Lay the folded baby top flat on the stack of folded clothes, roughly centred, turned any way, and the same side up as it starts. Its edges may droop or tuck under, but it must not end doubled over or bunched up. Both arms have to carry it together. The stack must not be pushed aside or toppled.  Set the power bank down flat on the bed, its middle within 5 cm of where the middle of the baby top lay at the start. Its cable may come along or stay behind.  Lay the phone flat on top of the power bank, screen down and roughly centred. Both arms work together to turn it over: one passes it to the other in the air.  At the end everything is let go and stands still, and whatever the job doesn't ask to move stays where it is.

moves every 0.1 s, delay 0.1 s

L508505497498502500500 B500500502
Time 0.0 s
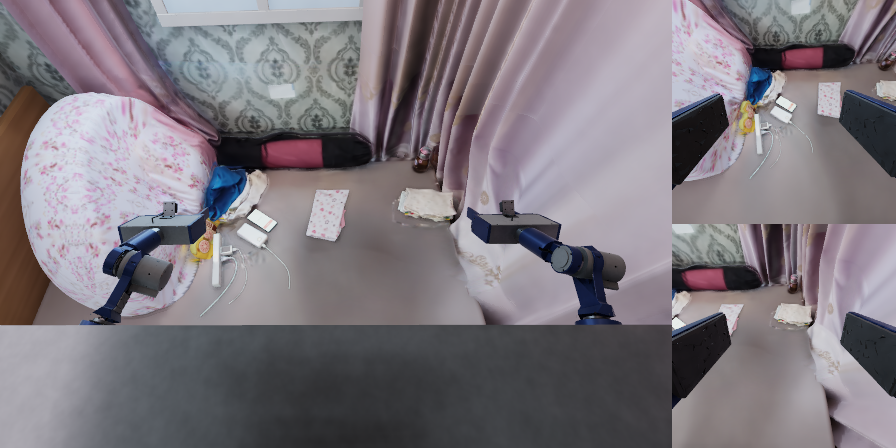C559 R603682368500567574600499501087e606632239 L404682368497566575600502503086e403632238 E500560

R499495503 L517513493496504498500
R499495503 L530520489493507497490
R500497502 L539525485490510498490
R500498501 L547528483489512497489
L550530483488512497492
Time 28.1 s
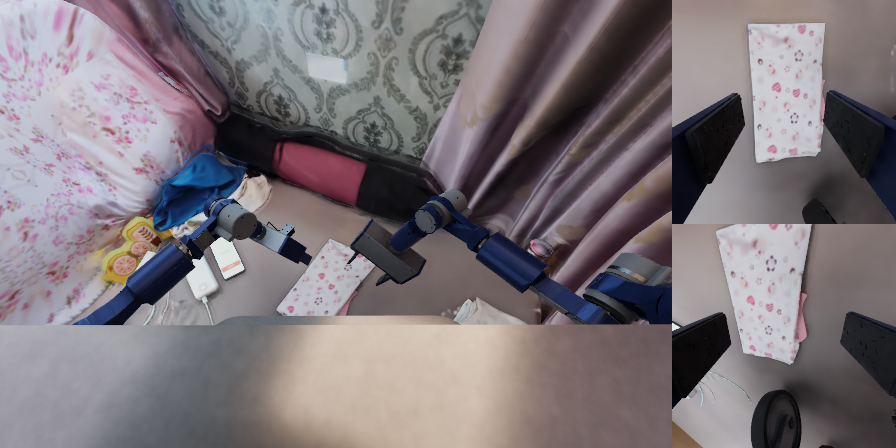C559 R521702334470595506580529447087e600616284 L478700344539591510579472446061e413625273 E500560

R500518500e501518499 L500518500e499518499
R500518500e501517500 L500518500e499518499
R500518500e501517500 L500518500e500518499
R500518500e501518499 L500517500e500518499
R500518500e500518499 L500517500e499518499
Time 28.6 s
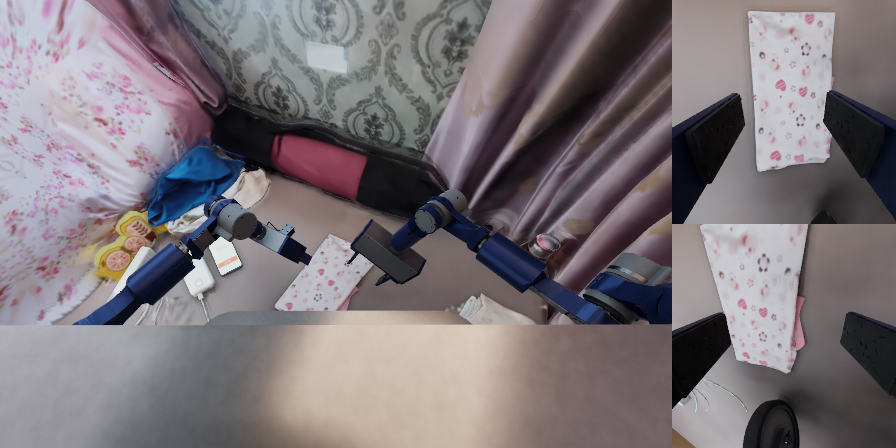C559 R521702333470595506580529447087e600616284 L478700344539591510579472446061e413625273 E500560

R500512500e501511499 L500512500e499511499
R500506500e501505500 L500506500e499506499
R500503500e501503500 L500503500e499503499
R500502500e501504500 L500503500e499504499
R500502500e502505500 L500503500e499505499
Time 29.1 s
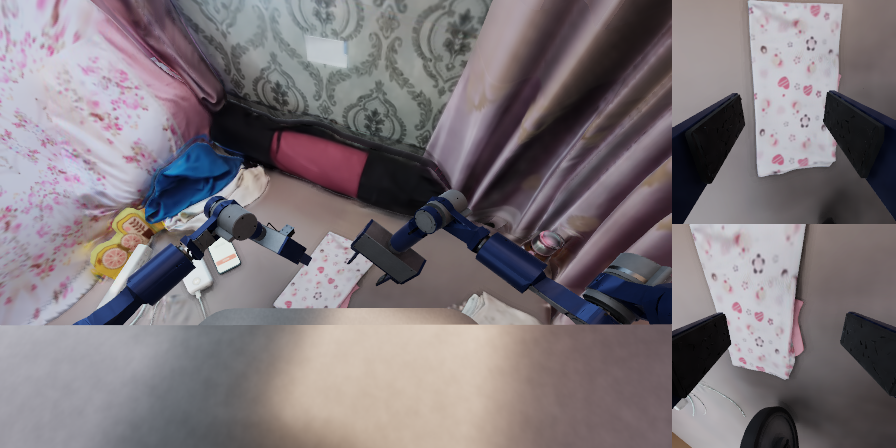C559 R521702334470595506580529447087e600617284 L477701344539591510580472446061e413625273 E500560

R500503500e502505500 L500503500e499506499
R500504500e501504500 L499503500e499505499
R500503500e501503500 L500503500e499503499
R500502500e501504500 L500503500e500504499
R500502500e502505500 L500503500e499505499
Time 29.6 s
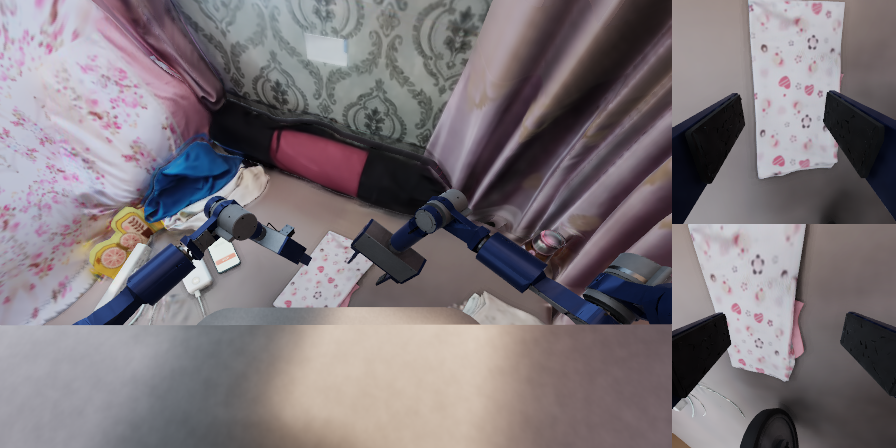C559 R521702334470595507580529447087e600617284 L477701344539591510580472446061e413625273 E500560

R500503500e502505501 L500503500e499506499
R500504500e501504500 L500503500e499505499
R500503500e501503499 L500502500e499503499
R500503500e501504500 L500503500e499504499
R500502500e502504500 L500503500e499505499
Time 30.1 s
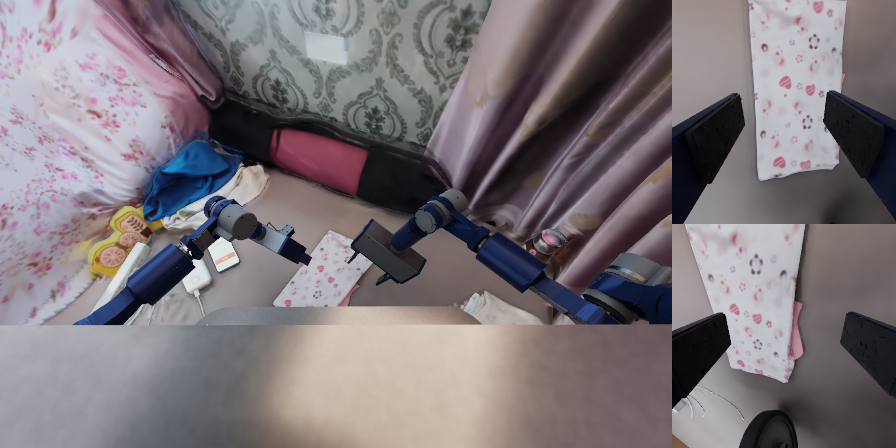C559 R521702334470595507580529447087e600617284 L477701344539591510580472446061e413625273 E500560

R500502500e502505501 L500503500e499506499
R500502500e501503500 L500502500e499504499
Re501501500 Le499501499
Re501501500 Le499501499
Re501501500 Le499501499
Re501501500 Le499501499
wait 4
R496509499499499499492 L500509501501500501500
R493517497499499497492 L500518503501500502500
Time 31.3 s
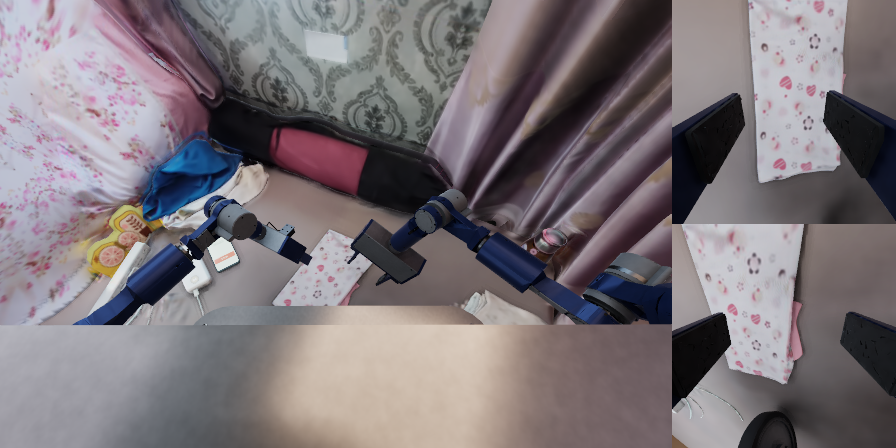C559 R521703334470595506580528447085e598616284 L477701344539591511580472446061e414625273 E500560

R487526495498499494483 L499529506502499504500
R484533494498499493485 L500536508502499505500
R485531495498499495489 L501533506502500504500
R490529496498500497493 L501528505
R495524498 L501523503
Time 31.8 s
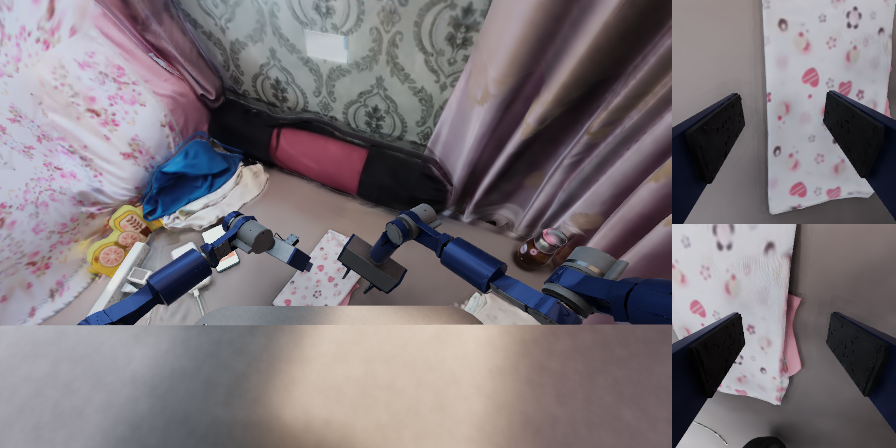C559 R516718331479598502583519447063e583614286 L477717346533594513582479446061e418624275 E500560

R498519499 L501519501
R500510500 L501510501
R499502500 L500502500
hold
hold
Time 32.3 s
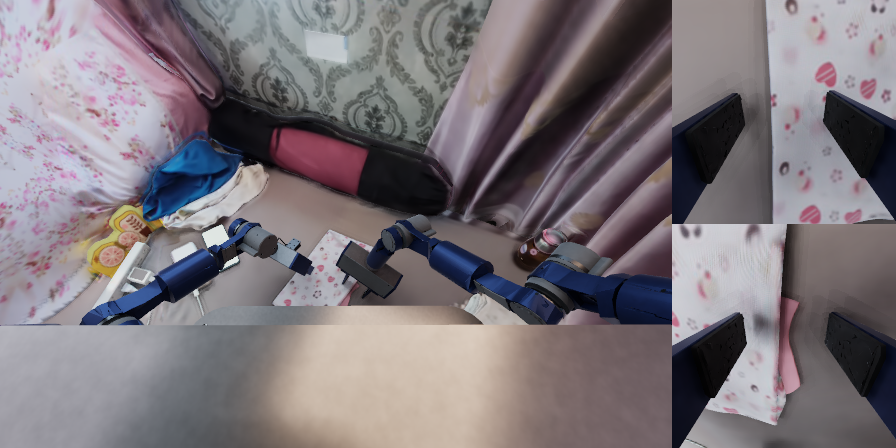C559 R515724330480598501583517446061e577612287 L477723347533593513582479446061e421622277 E500560

hold
hold
R500502500501499499500 L501502500500499501500
R500504500 L501504500
R499503501 L501505500
R500504500 L500504501
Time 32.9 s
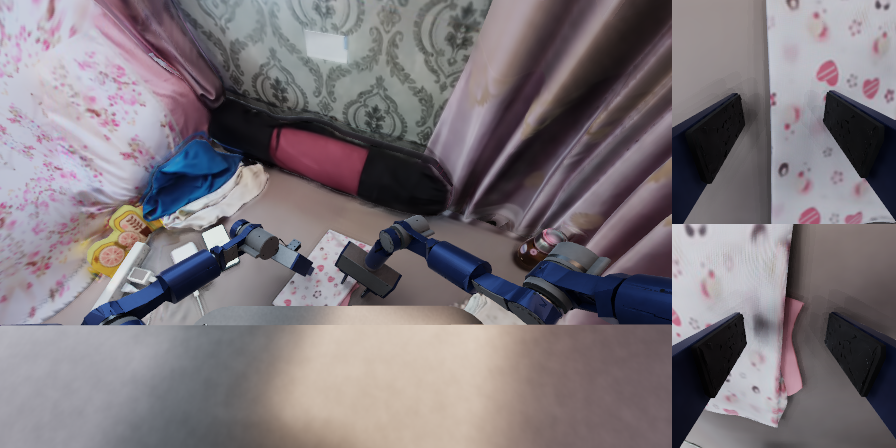C559 R515725330481598502583518447061e576611287 L477725346532594513582479447061e422622278 E500560

R500503500 L500504501
R500503500 L500503500
R500503500 L500503500
R500502500 L500502500
R500501500 L500501500
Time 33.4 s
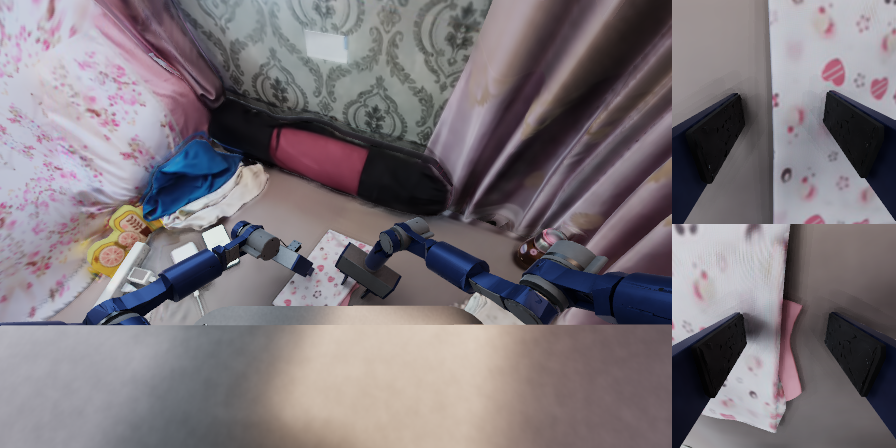C559 R515726330481598502583518447061e574611287 L477726347532594513582480447060e422621279 E500560

R500501500500500500484 L500501500501500501484
R500501500500500500484 L500501500501500501484
R500501500500500500478 L500502500500500500479
R500502500500500500483 L500502500500500500484
R500503500500500500478 L500502500500500500478
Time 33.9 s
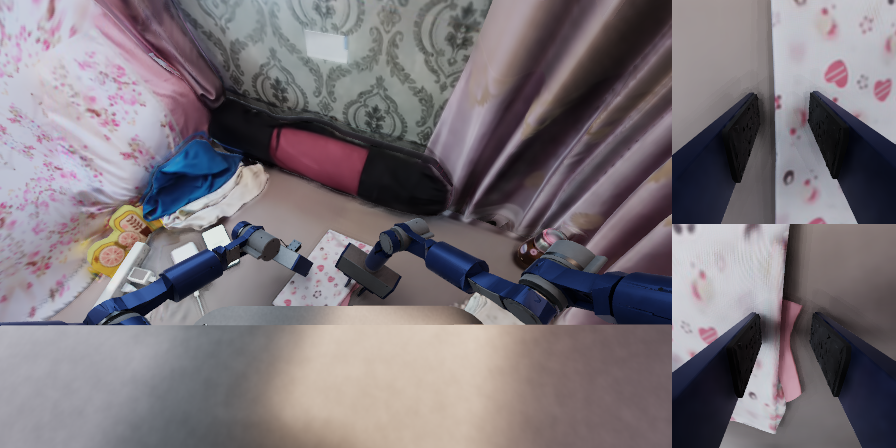C559 R515727330481598502583518447035e574610287 L477726347531594514582480447034e423621279 E500560

R499502500500500500482 L500502500500500500483
R499502500500500500477 L500502500500500500478
R500502500500500500483 L500502500500500500482
R500501500500500500491 L500502500500500500491
R500501500500500500492 L500501500500500500491
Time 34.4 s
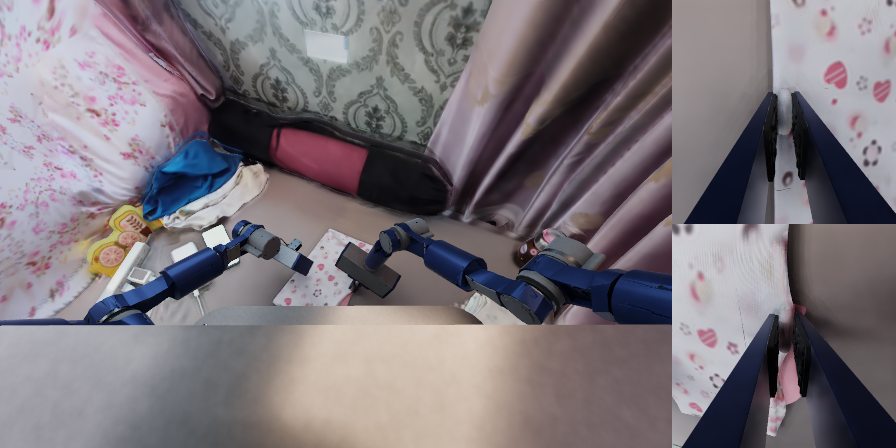C559 R515727331481598503583518447010e572609288 L477726348532594515582480446009e423621280 E500560

R500501500500499500492 L500501500500500500491
hold
hold
hold
R497493500 L502494498
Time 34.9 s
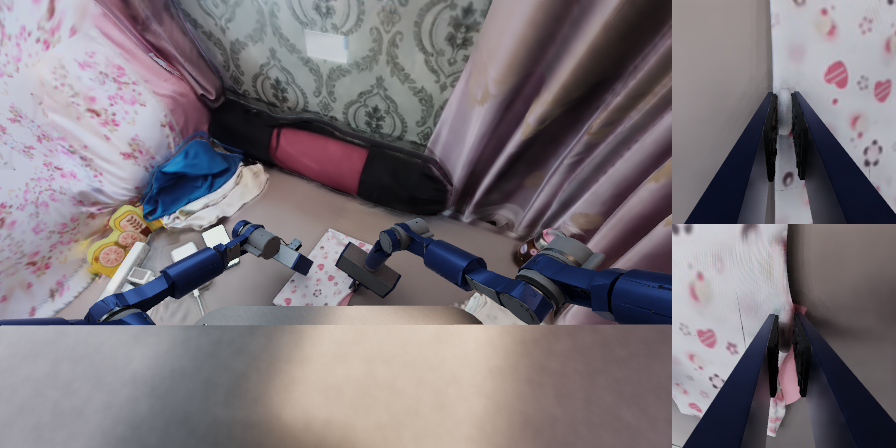C559 R515727331481598502583518447009e573609288 L477727348532594514582480446009e423621279 E500560

R495486501500501500492 L504486497
R497476502 L503476497
R498468501 L503468498
R499463500 L501463499
R501462499 L501461500
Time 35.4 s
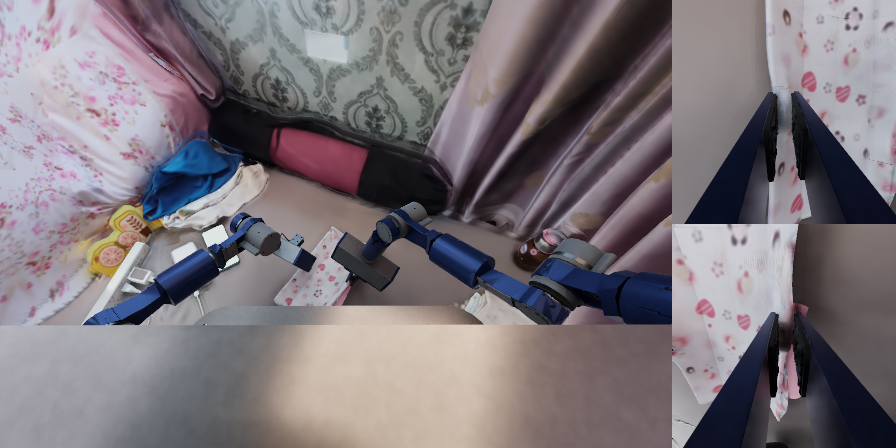C559 R513715332481598503583518447009e579612288 L480714346533593514582479447009e420624275 E500560

R501461500 L499461501
R502460501 L499460500
R501467501 L500467500
R500474501 L500474501
R501487500 L500486501
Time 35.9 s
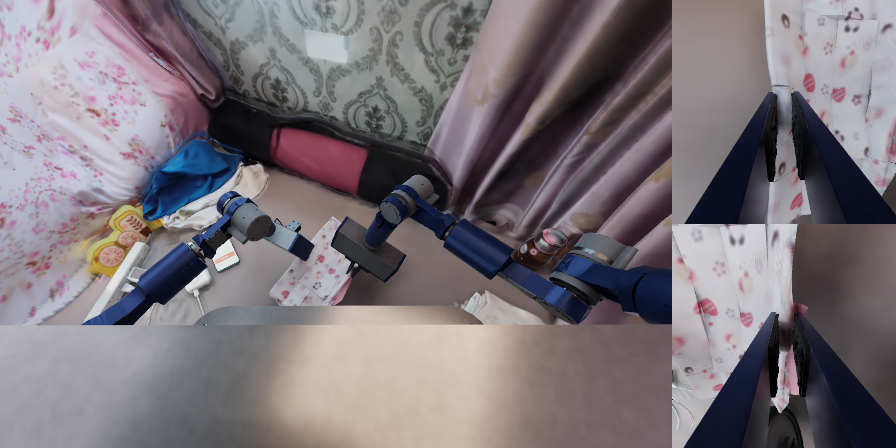C559 R513696331481598502583518447009e587612289 L480696345533594513582479447009e418625273 E500560

R501496501 L500496501
hold
hold
hold
hold
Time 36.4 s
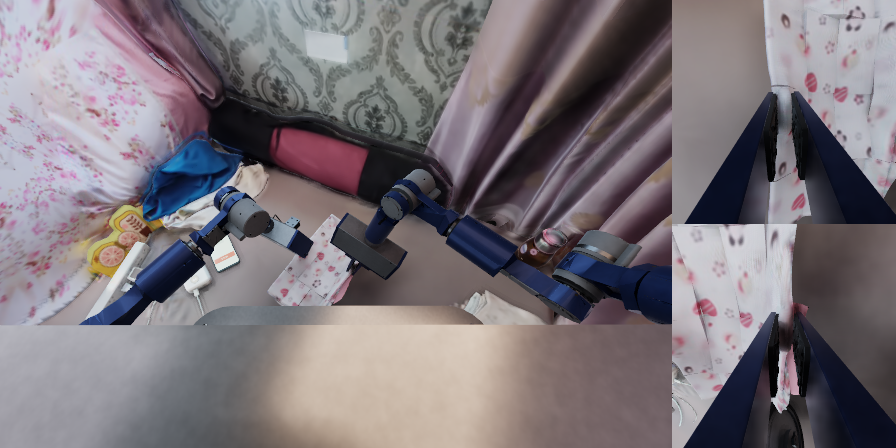C559 R513693331480598503583518447009e588611290 L480693345532594514582479447009e417625274 E500560

B501499494
B502500488
B503500483
B503501482
B504501480
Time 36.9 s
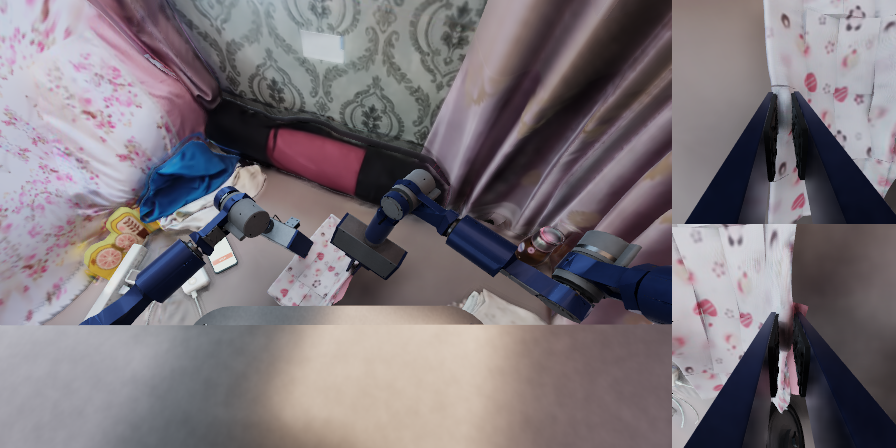C559 R513693331480598503583518447009e587611290 L480694345532594514582479447009e417625274 E500560

B504502480
B504502480
B504502480
B504502480
B504502480
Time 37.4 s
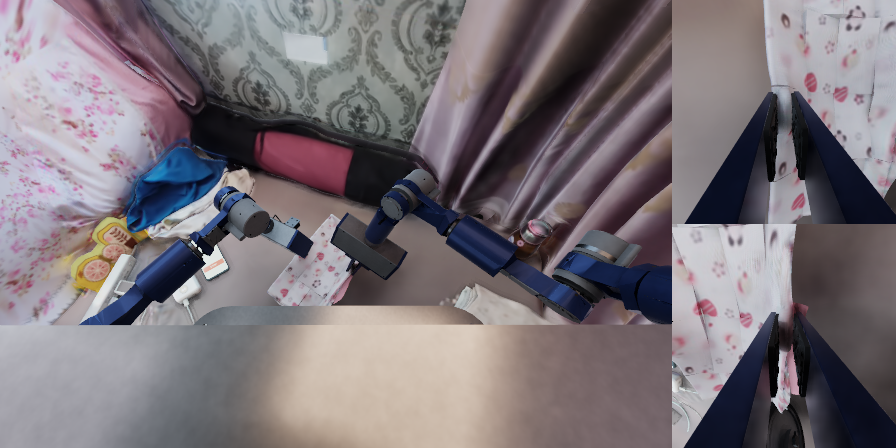C559 R513693331480598503583518447009e587611290 L480694345532594514582479447009e417625274 E500560

B504502480
B504502479
B504503479
B504503479
B504503480
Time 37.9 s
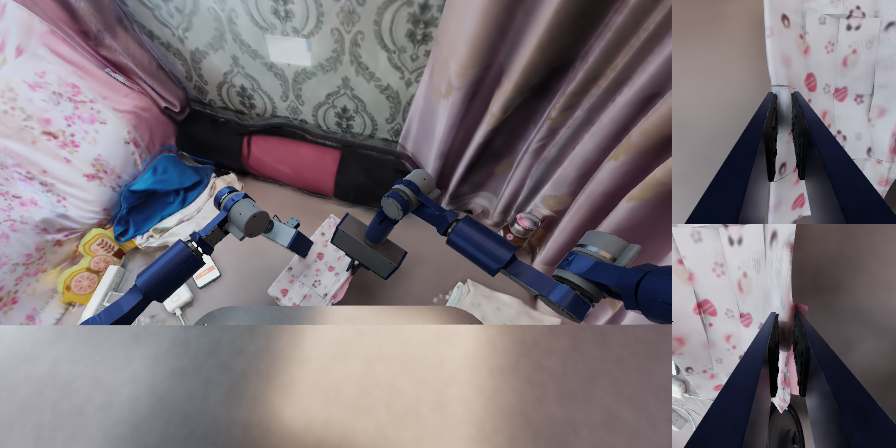C559 R513693331480598503583518447009e588611290 L480694345532594514582479447009e417625274 E500560

B504502480
B504502480
B504502480
B504502480
B504503480
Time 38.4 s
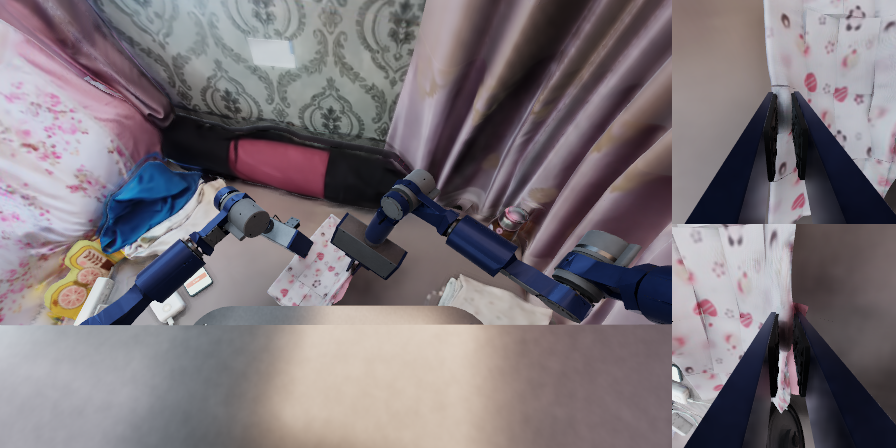C559 R513693331480598503583518447009e587611290 L480694345532594514582479447009e417625274 E500560

B504503480
B504503479
B504502479
B504502480
B504502480
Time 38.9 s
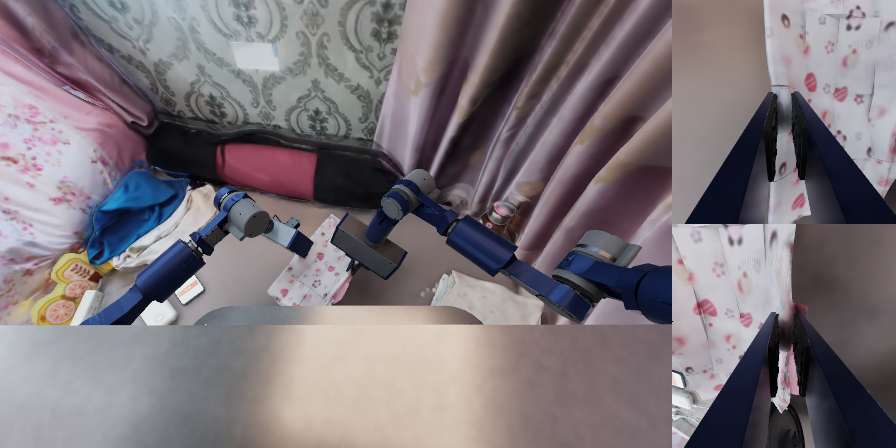C559 R513693331480598503583518447009e587611290 L480694345532594514582479447009e417625274 E500560

B504502480
B504503480
B504503480
B504503480
B504503479
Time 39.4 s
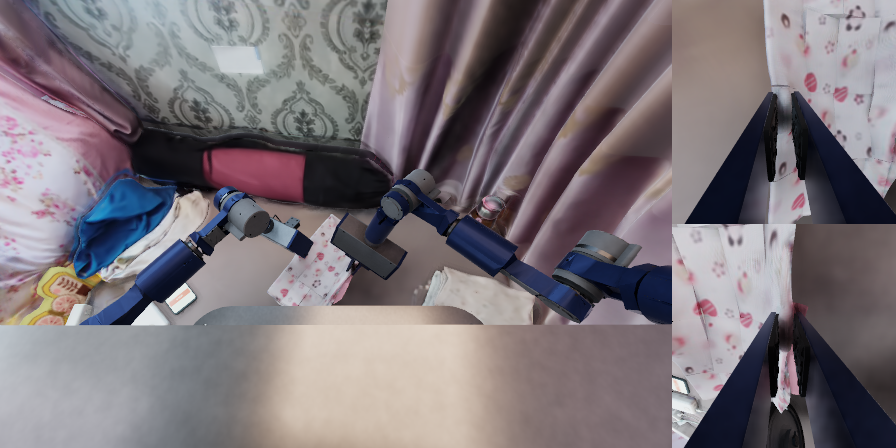C559 R513693331480598503583518447009e588611290 L480694345532594514582479447009e417625274 E500560

B504502479
B504502479
B504502480
B504503480
B504503480
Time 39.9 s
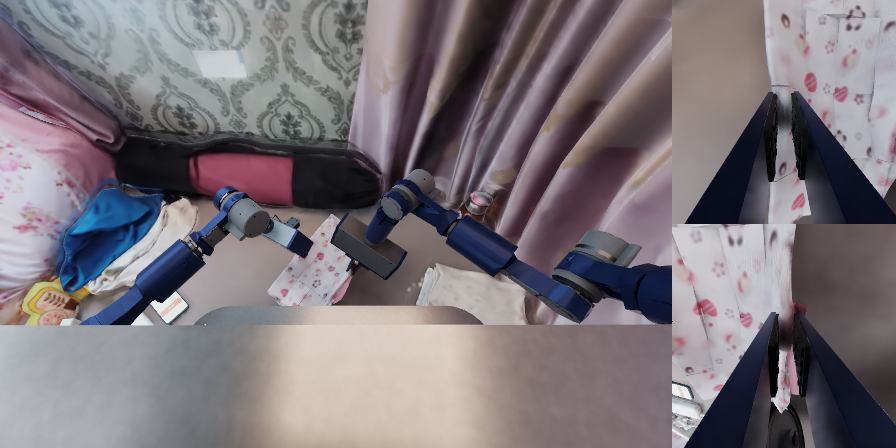C559 R513693331480598503583518447009e588611290 L480694345532594514582479447009e417625274 E500560

B504503480
B504502480
B504502480
B504502480
B504503479
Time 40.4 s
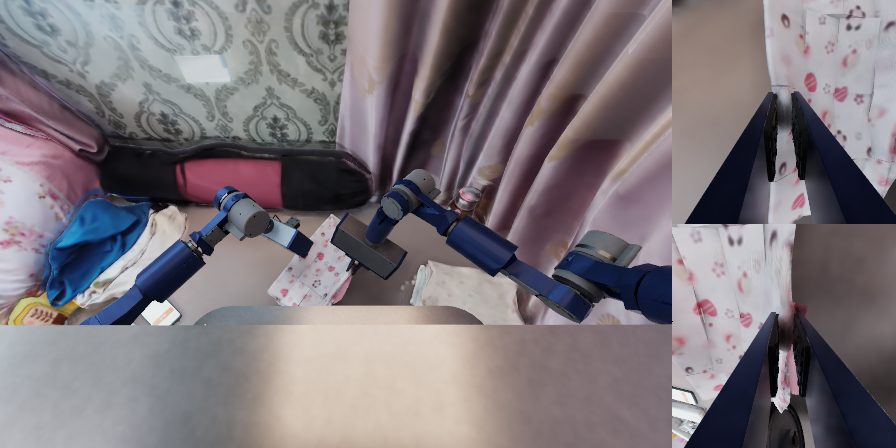C559 R513693331480598503583518447009e587611290 L480694345532594514582479447009e417625274 E500560

B504503480
B503503480
B503503480
B503503480
B504503479
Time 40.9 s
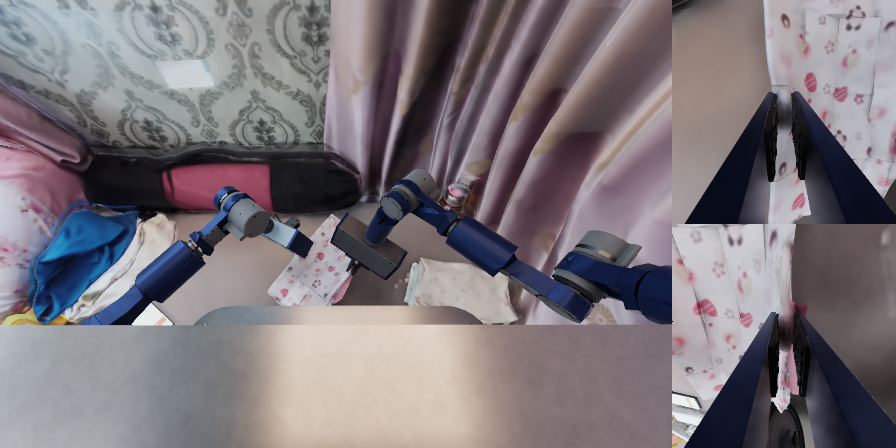C559 R513693331480598503583518447009e588611290 L480694345532594514582479447009e417625274 E500560

B504502479
B504502479
B504502480
B504503480
B504503480
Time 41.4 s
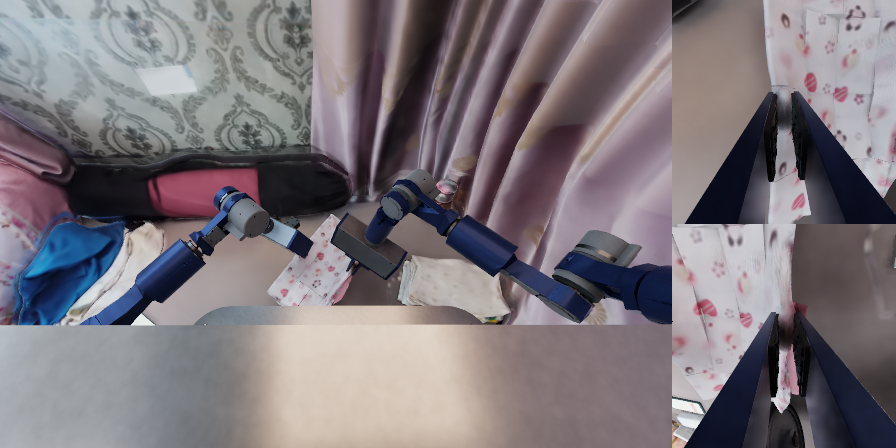C559 R513693331480598503583518447009e587611290 L480694345532594514582479447009e417625274 E500560

B504503480
B504503480
B503503479
B503503479
B503503480
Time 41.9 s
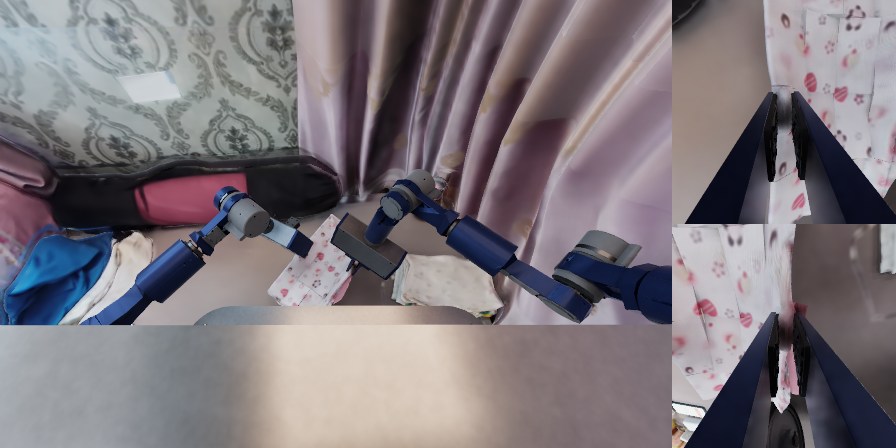C559 R513693331480598503583518447009e587611290 L480694345532594514582479447009e417625274 E500560

B504503480
B504503480
B504502480
B504502480
B504502480
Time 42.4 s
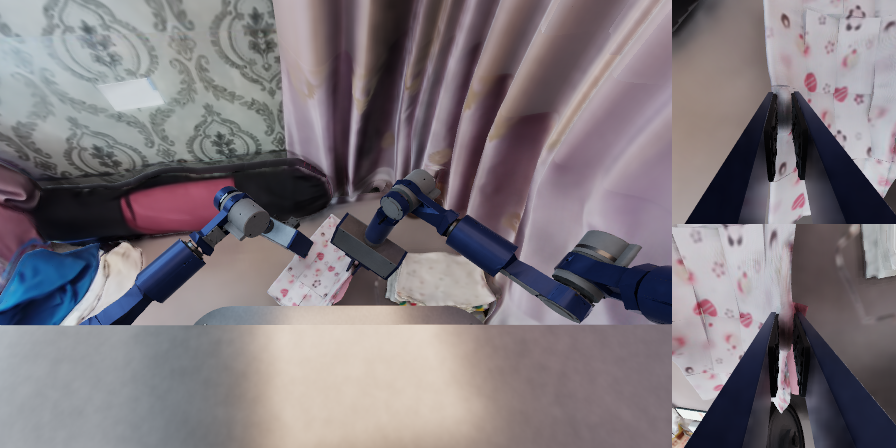C559 R513693331480598503583518447009e587611290 L480694345532594514582479447009e417625274 E500560

B503503479
B503503479
B503503480
B504503480
B504503480
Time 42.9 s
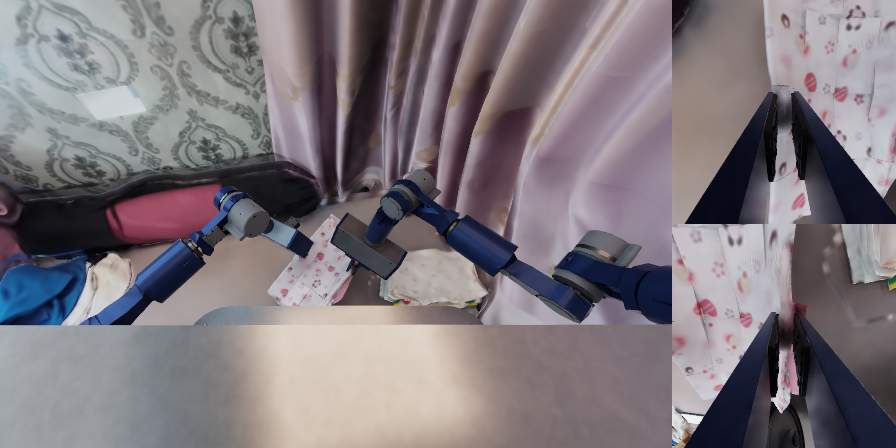C559 R513693331480598503583518447009e587611290 L480694345532594514582479447009e417625274 E500560

B504503480
B503503480
B503503480
B503503479
B504503479
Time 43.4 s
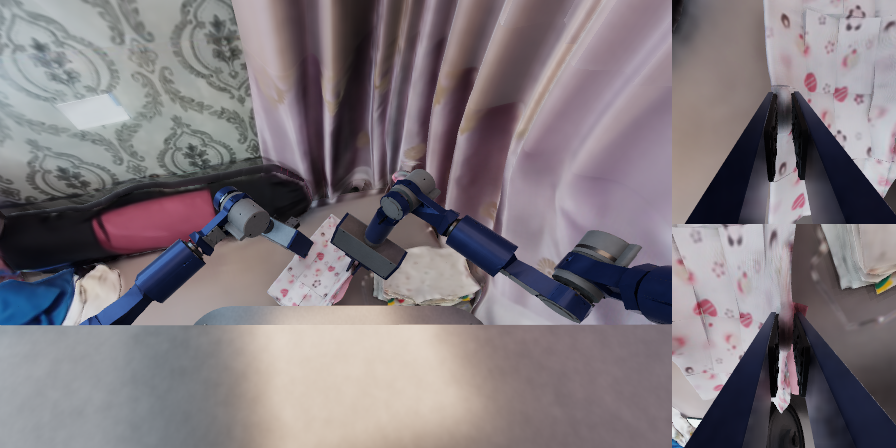C559 R513693331480598503583518447009e588611290 L480694345532594514582479447009e417625274 E500560

B504503479
B504503480
B503503480
B503502480
B503502480
